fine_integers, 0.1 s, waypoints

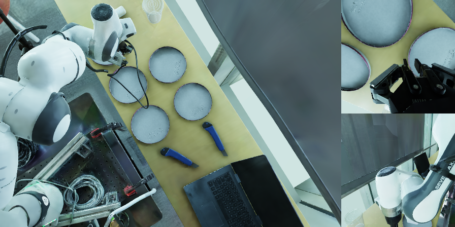R 523 426 51, -1 0 -100, -62 79 0, 26. Camera 500 -61 1185, 7 12 -99, 87 -49 0
52321,42584,5111,10268,-29601,3,2620

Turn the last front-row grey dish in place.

52449,42777,2144,10326,-29702,-26,2611
